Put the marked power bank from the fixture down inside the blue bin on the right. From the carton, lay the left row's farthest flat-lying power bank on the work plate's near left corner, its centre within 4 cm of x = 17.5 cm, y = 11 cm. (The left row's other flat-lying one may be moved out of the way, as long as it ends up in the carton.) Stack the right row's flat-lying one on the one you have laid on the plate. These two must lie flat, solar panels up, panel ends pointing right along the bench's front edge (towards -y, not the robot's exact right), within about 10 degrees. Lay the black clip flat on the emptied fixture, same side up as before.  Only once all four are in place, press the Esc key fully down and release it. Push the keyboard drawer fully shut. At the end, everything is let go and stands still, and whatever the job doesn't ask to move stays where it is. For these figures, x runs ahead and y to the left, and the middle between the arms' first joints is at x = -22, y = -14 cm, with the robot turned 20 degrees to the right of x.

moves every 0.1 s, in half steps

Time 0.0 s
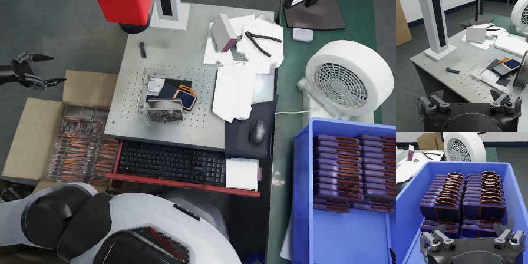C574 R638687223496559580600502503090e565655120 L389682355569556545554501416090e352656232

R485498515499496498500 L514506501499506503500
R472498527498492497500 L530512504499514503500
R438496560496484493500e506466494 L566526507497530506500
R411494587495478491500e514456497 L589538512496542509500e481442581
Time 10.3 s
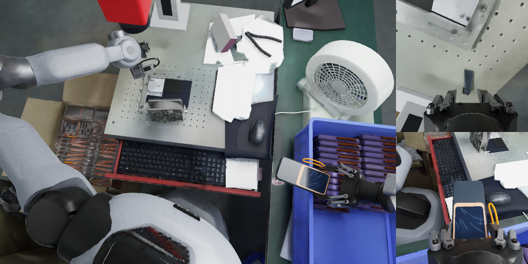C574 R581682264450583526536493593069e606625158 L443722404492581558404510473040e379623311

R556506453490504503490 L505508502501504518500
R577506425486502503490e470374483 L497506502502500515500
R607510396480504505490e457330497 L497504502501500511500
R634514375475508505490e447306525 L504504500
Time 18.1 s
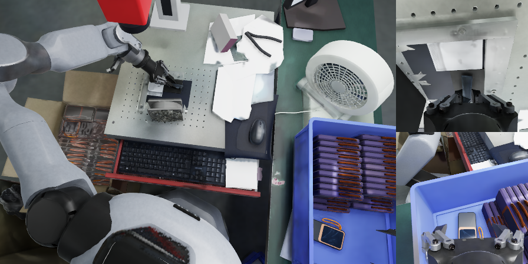C574 R618690221446582521536500593086e594587161 L480731364559580487520501598018e389620318

L500500500500500500522
L500500500500500500518
L500500500500500500505
hold
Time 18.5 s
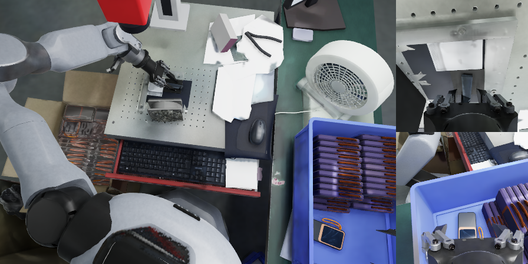C574 R618690221446582521536500593086e594587161 L480731364559580487520501598037e389620317

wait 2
L492484502
L484466504
L450448505497492511492
L420440504494486522492
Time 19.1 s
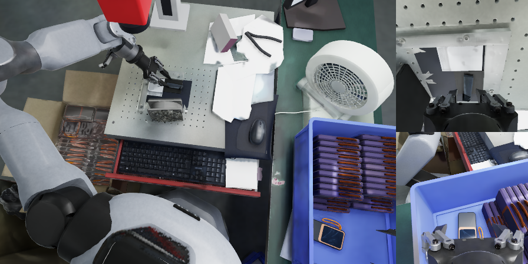C574 R618690221446582521536500593086e594587161 L471725365554583488516505599033e384617314

L396454506493480532479
L380476503490476540483
L375488494487472546482
L373490491484468550491
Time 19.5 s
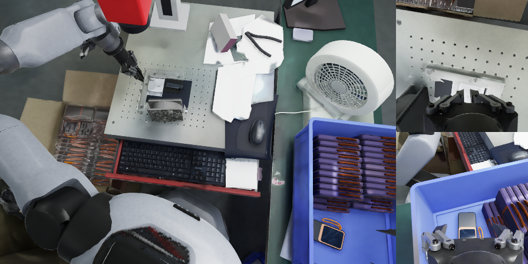C574 R618690221446582521536500593086e594587161 L445721365527595488492515599009e379611308

L382494486484468553489
L386498486485466554494
L387506483486468556500
L385514480486468556500e598432539
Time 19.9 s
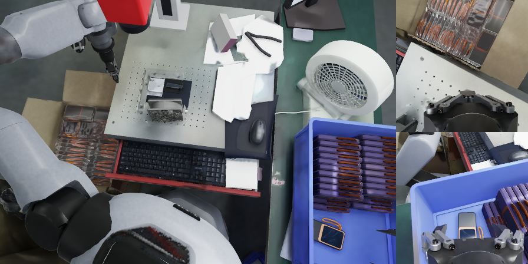C574 R618690221446582521536500593086e594587161 L422723362492597478462517591000e386604311

L388542480495484544500e580452533
L375562485504500537500
L404592476509518509500
L427610481515536489500e456524483
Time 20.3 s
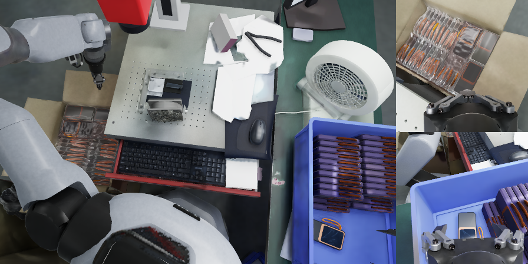C574 R618690221446582521536500593086e594587161 L400738361475596487466504594000e390602313

L443618479519542480500e450526476
L445616483521548477500
L452616479520546475500
L453612483519544476500
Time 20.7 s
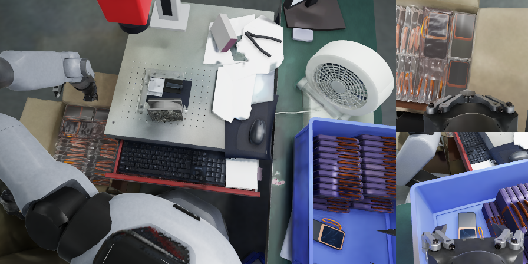C574 R618690221446582521536500593086e594587161 L390762360492599511502490599000e378610307

L466582485514532483500
L468552488509516491500
L490522499504508495500e502510503
L493506499e506500506
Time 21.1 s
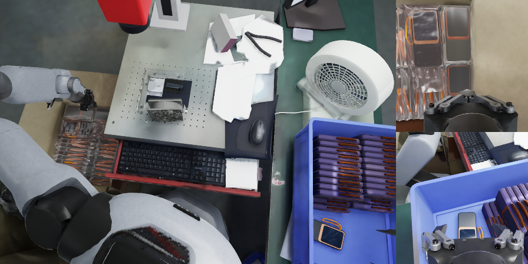C574 R618690221446582521536500593086e594587161 L385771358500599516513484598000e374617306

hold
hold
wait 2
L488514495
L477528492
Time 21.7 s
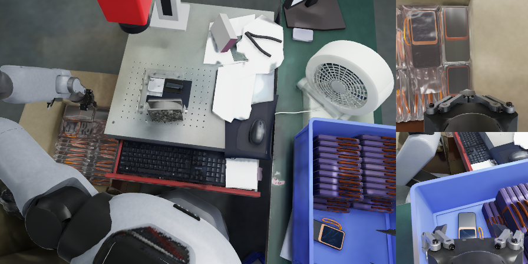C574 R618690221446582521536500593086e594587161 L384773358501599516513484598000e375618306

L452558483
L435580482
L441582480
L461572488
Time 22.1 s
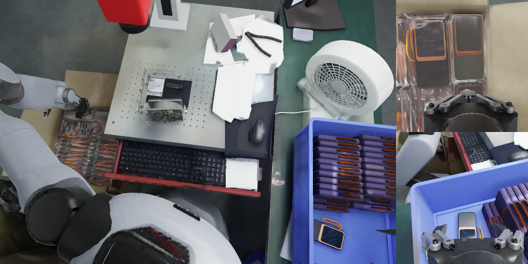C574 R618690221446582521536500593086e594587161 L374787355501599516512484598000e378628310

L486556499
L489546497
L496538500
L497534499
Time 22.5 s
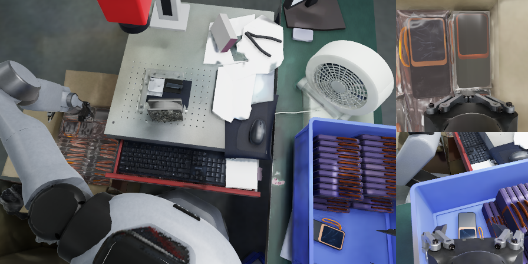C574 R618690221446582521536500593086e594587161 L373796355500599516513484598000e383636315

L515518498e529514518
L528506496e526498518
L536500491
L537500488
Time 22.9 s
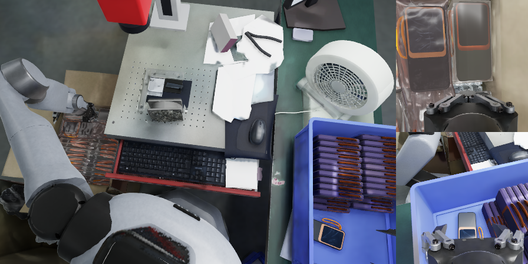C574 R618690221446582521536500593086e594587161 L376797354499599517513484598000e387637317

L523502476
L520502461
L517502452
L517502452497500495500e500490500
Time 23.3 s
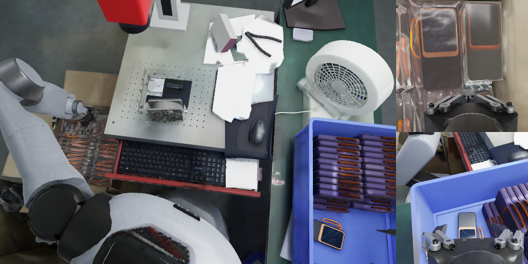C574 R618690221446582521536500593086e594587161 L376797348498599517513483598000e385635316

L501502474e504498503
L485502494
L486500528
L492500551
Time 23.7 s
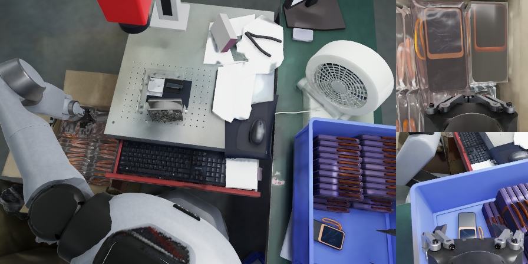C574 R618690221446582521536500593086e594587161 L375798349501599515512485598000e386636316

L493500557
L491500546
L472500523
L461500508e505512502
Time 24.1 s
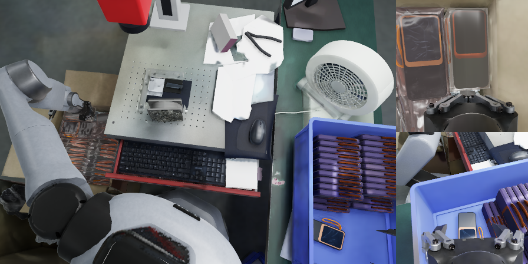C574 R618690221446582521536500593086e594587161 L373797357502599516513484598000e388639318

L464502481e501502502
L467502461
L464500444
L466500439497498506500
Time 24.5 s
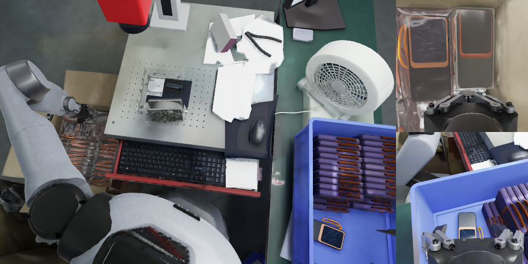C574 R618690221446582521536500593086e594587161 L372797352503598517513482598000e387638317

L466502439497498506500
L464502440
L482502448
L500500459
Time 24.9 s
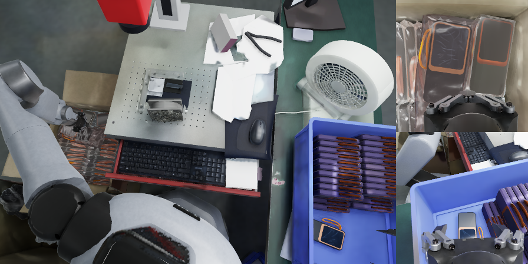C574 R618690221446582521536500593086e594587161 L368798342500599516513484598000e385636316

L510500465
L498502460
L487482468498500501514
L490462478498500501507
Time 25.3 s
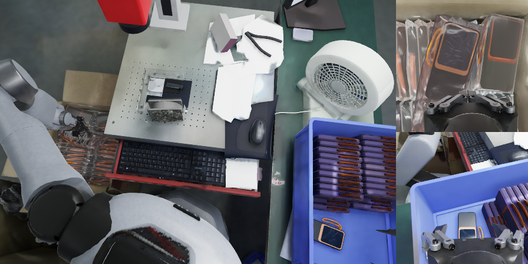C574 R618690221446582521536500593086e594587161 L368795337500599516514484598005e383632315

L492456514499504503523e506460503
L486460533498510508518e525468516
L483470548498516513537
L477480549499516514527
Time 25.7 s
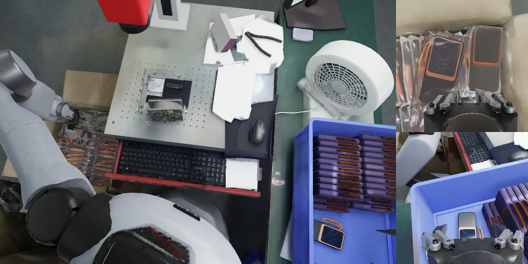C574 R618690221446582521536500593086e594587161 L365788343495599515522487597039e387626317

L476484550499516514539
L474484551497516515526
L479488540498514513527
L484492529499510507515
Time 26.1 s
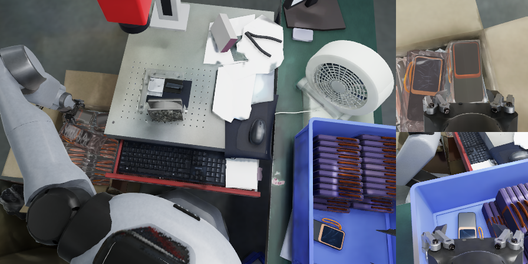C574 R618690221446582521536500593086e594587161 L361785352488598515533490594078e392626320

L489496509498504505508
L494498501
hold
hold
hold
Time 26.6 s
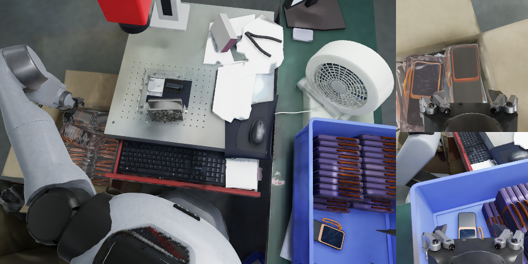C574 R618690221446582521536500593086e594587161 L360785353486598514535491593083e393627321

hold
hold
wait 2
L498520505500496500500
L496540509499492498500
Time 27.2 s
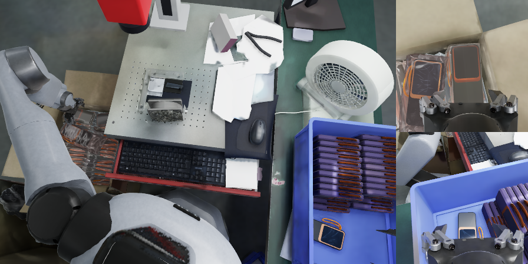C574 R618690221446582521536500593086e594587161 L360788353486598514532491594083e393629321

L493550513502494499500
L490552515503496501500
L493544508
L493534508
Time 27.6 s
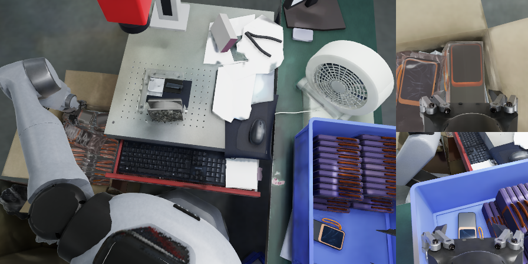C574 R618690221446582521536500593086e594587161 L359797355486598514530491595083e395639321

L496518505500500500460
L497506504500500500460
L499502503500500500460
L501502502500500500460
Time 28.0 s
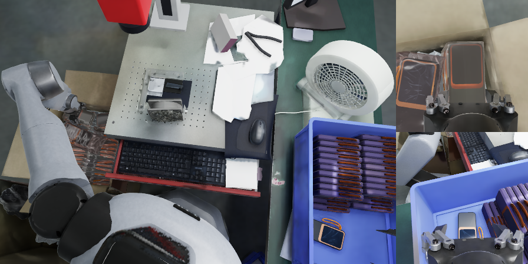C574 R618690221446582521536500593087e594587161 L358799355486598513529491595067e395642321

L501500502500500500460
L501500502502500499460
hold
hold
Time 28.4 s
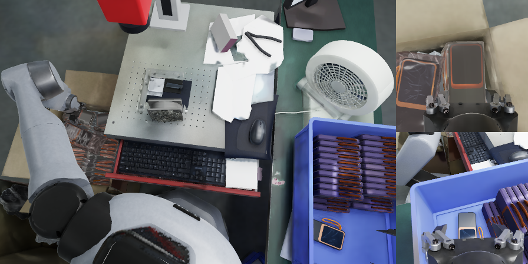C574 R618690221446582521536500593087e594587161 L358799355486598514529491595067e395641321

hold
hold
L502484499
L503466496
L503432494500496500490
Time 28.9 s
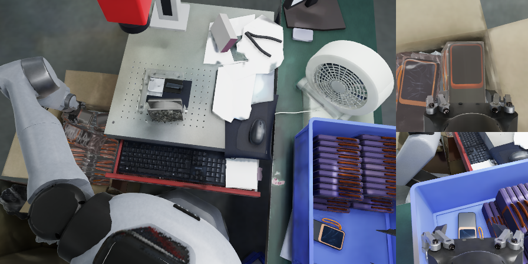C574 R618690221446582521536500593087e594587161 L359793355486598514529491595067e393635321

L507408487500494500490
L522394483500472500490
L533390477499452498490
L548394483502438495490
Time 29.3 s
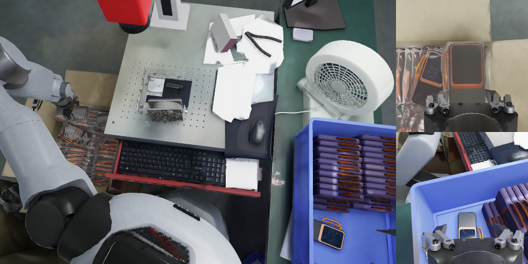C574 R618690221446582521536500593087e594587161 L363772351482598509504491600067e389614316

L547400481501428497490
L548406480501426497490e506416474
L548408484502428499490e512422473
L543412483500428500490
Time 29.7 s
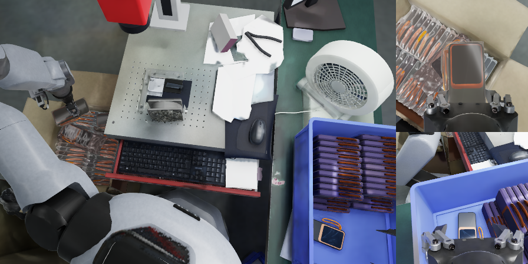C574 R618690221446582521536500593087e594587161 L372753348480598499449491586067e388597310

L547418481500426500490
L543422483502428499490
L542426485502428499490
L540430482500426500490e548440491
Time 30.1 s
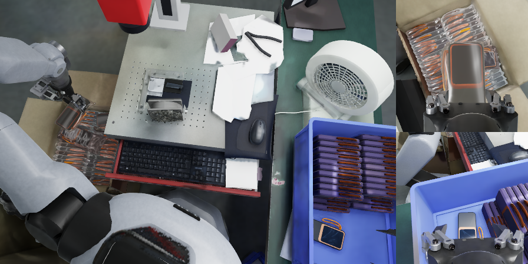C574 R618690221446582521536500593087e594587161 L381737344485598488410492544067e389586303

L542434485502428499490e574436502
L530438481500430504490
L531444473499428503490
L541448479498428501490e585452500
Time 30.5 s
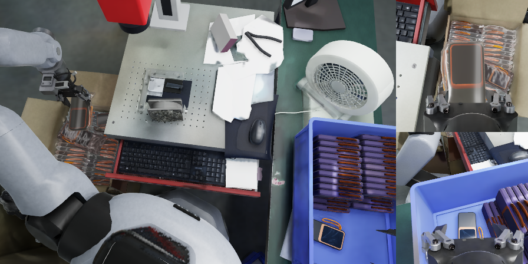C574 R618690221446582521536500593087e594587161 L390725340495598483401492489067e403574302

L545454477498426501490e597458505
L545466475497428504490
L551472469497428504490
L560484468497428504490e558476488
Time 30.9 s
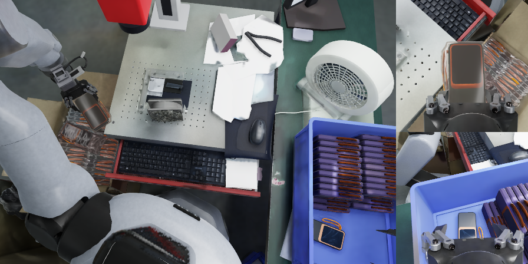C574 R618690221446582521536500593087e594587161 L401718336504598482423492437067e423567302

L566492467497428502490e528476480
L586500470499428498490
L588506473500428500490
L583532467498438501490e502496495
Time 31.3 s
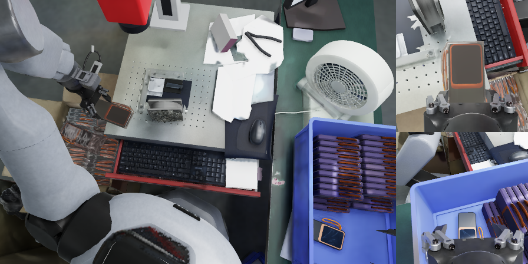C574 R618690221446582521536500593087e594587161 L416719331513598488468492405067e430564300

L575550467497446499490e480510509
L561562477498472497490
L528574489
L510558494e484542541
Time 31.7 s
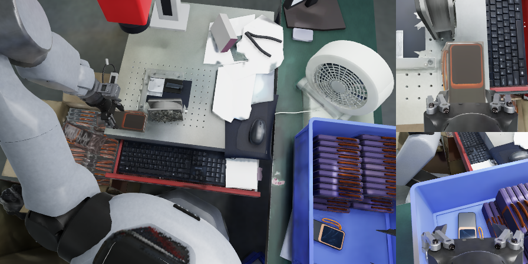C574 R618690221446582521536500593087e594587161 L426731327515598489485491401067e428569306

L503536501e479528523
L503516505
L502504503
L500500504
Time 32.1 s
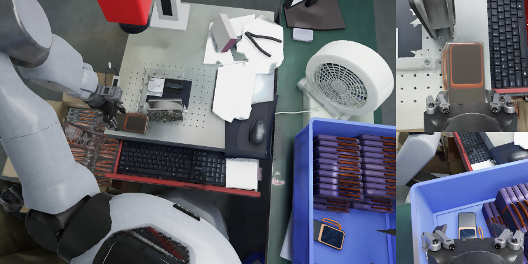C574 R618690221446582521536500593087e594587161 L426734327516598489485491401067e426572308

L500500504
L500500504
L500500504
hold
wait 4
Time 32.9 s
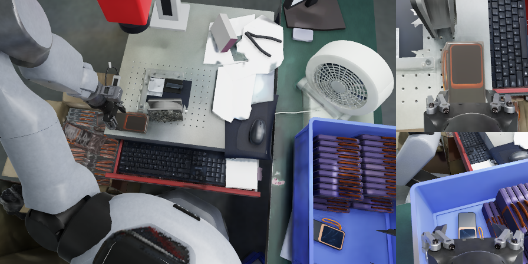C574 R618690221446582521536500593087e594587161 L426734327516598489485491401067e426572308

L500500500500500500516
L500500500500500500516
L500500500500500500514
L500500500500500500505
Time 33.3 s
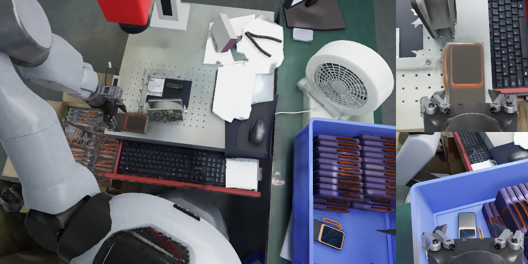C574 R618690221446582521536500593087e594587161 L426734327516598489485491401082e426572308

hold
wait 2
L497484499
L496466500
L473442506503518501500
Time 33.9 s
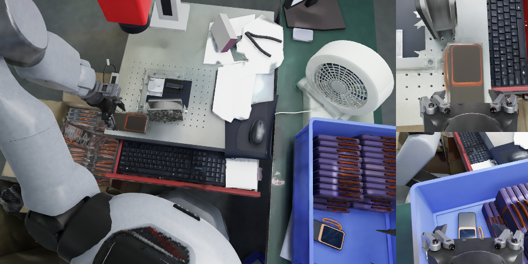C574 R618690221446582521536500593087e594587161 L425730328515598489482492402083e425569305

L453426510505534502500
L432448522509552504500e474470462
L421478531510568506500e455492482
L421492531511570503500
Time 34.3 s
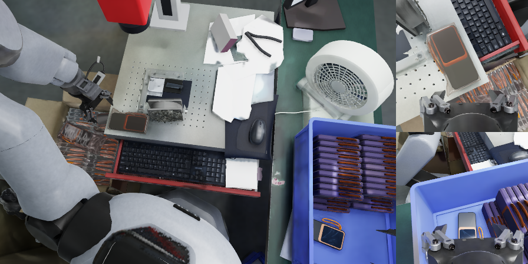C574 R618690221446582521536500593087e594587161 L411721332507599489441496419083e420564298

L422494532511570503500
L424502529509570504500
L432508529510570501500e409518480
L442518528507570501500e402528481
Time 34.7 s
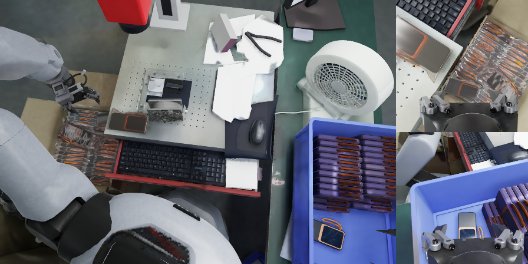C574 R618690221446582521536500593087e594587161 L396722338499600494407497463083e406567296

L452526529506572499500
L461536529506572499500
L465546527504570500500
L474556524503572498500
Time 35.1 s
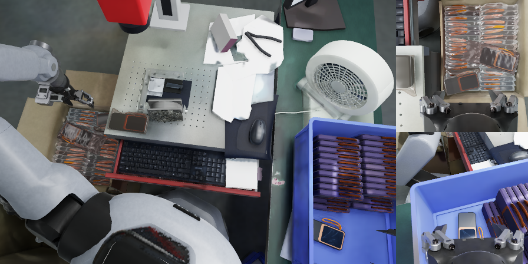C574 R618690221446582521536500593087e594587161 L389731343497600499402498519083e393576298

L478564522502572499500
L481574520500572500500e489562545
L487580521500574500500e499566551
L492590518500574504500
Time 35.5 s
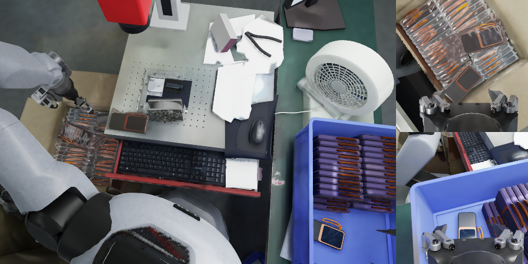C574 R618690221446582521536500593087e594587161 L386746347497600501428497569083e390590306

L496596518500572504500
L509610516503570505500
L514620513505570509500
L528620505505560509500
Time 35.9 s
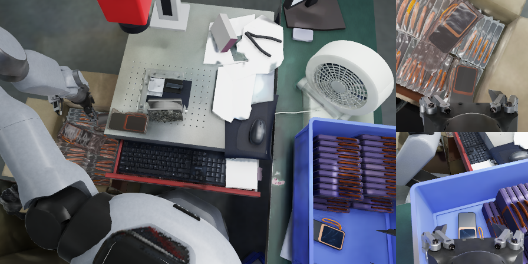C574 R618690221446582521536500593087e594587161 L389769351494600508473491596083e394607317

L532616505506550510500
L527584499504534507500
L519556496500520504500
L504526500502510503500
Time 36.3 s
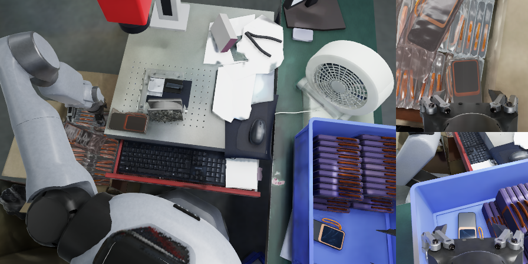C574 R618690221446582521536500593087e594587161 L393784351491599512496487599083e401620324

L503508501
hold
L500500496
L500500496
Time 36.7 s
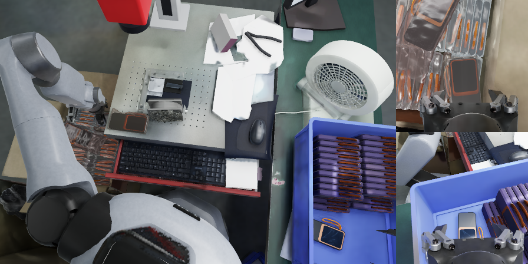C574 R618690221446582521536500593087e594587161 L393785351491599513497487599083e402621324

L500502496
hold
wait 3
L499520503496494500500
L497540504493488499500
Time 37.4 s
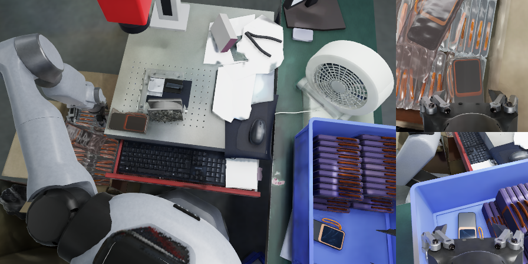C574 R618690221446582521536500593087e594587161 L393787350491599510493490599083e403624325

L494548510497492499500
L492552511498496501500
L494546506
L498536508
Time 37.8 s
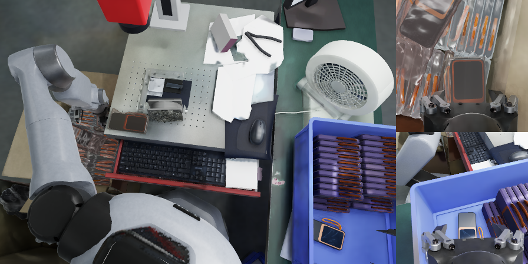C574 R618690221446582521536500593087e594587161 L393797352490599508490491599083e405633326

L496518505500500500460
L497506504500500500460
L500500504502500499460
L500500504502500499460
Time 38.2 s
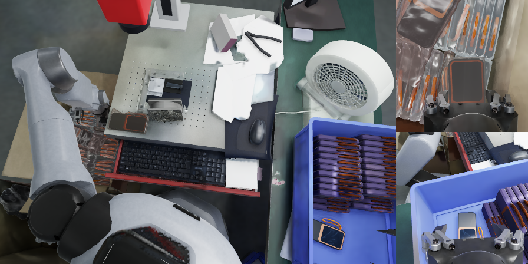C574 R618690221446582521536500593087e594587161 L392799352490599508491491599067e405635326

L500500504502498499460
L500500504500498500460
hold
hold
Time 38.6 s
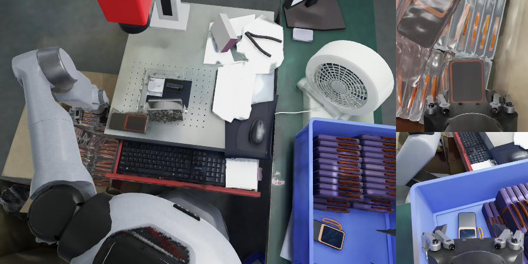C574 R618690221446582521536500593087e594587161 L392799352491599508490491599067e405634326

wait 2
L500482500
L499464498
L494430494
L489404488500496500490
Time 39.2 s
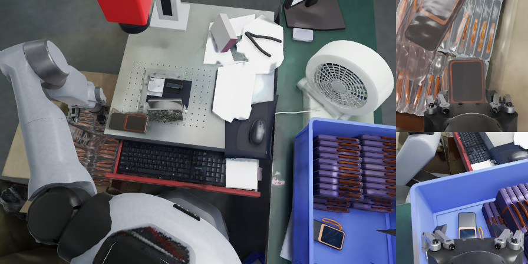C574 R618690221446582521536500593087e594587161 L391788351490599508490491599068e402625324

L479388487500480500490
L472384483500466500490
L463380487502452499490
L457378485501442497490
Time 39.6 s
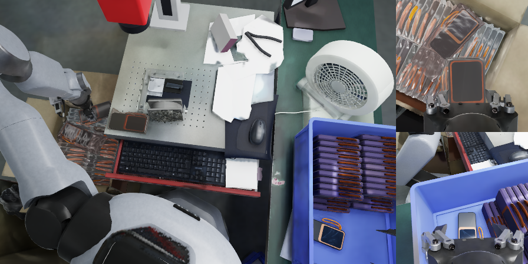C574 R618690221446582521536500593087e594587161 L384764348488599505462491592068e393604316

L464380486501432497490
L477384483500426500490
L497396483500426500490
L511406482502426499490
